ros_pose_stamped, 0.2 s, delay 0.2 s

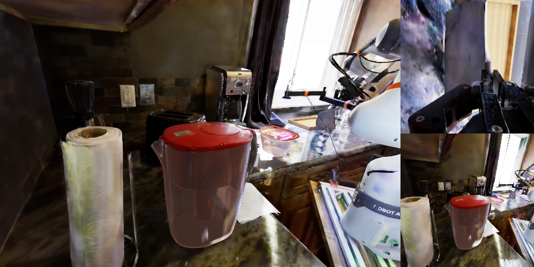R 786 -29 164, 34 39 -85, 59 62 52, 9. Camera -608 332 402, 88 32 -36, 36 -93 5
pose: {position: {x: 0.7856, y: -0.0287, z: 0.1644}, orientation: {x: 0.354, y: 0.895, z: 0.255, w: 0.090}}
gripper: {position: 0.0086}

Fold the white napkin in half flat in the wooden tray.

pose: {position: {x: 0.8402, y: 0.0087, z: 0.1545}, orientation: {x: 0.356, y: 0.883, z: 0.283, w: 0.115}}
gripper: {position: 0.0004}
